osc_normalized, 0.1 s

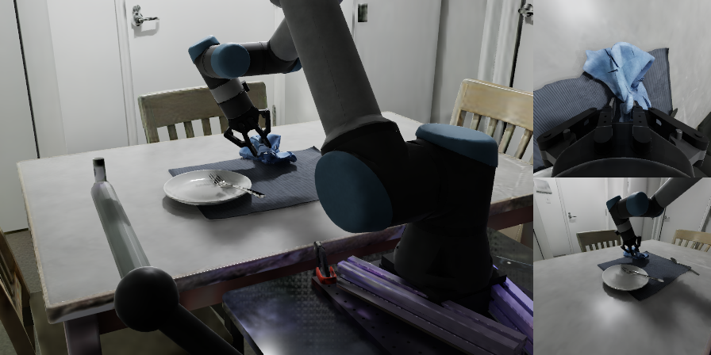R 656 8 52, -17 -44 -88, -31 -83 47, 24. Camera -596 600 504, 84 -41 -36, -44 -90 0

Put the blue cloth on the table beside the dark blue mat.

[-0.001, -0.007, 0.146, 0.000, 0.000, 0.000, 0.99]
